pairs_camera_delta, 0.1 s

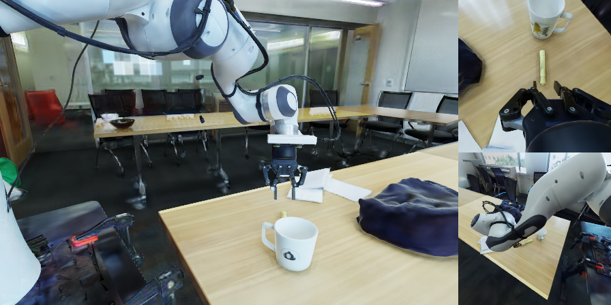R 168 134 800, -2 99 -17, -100 -1 7, 50. Camera 416, 0 -96 -28

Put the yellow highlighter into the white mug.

position x=-2 y=+10 z=-3 rotation rx=+0.6 ry=-0.2 rz=+0.7
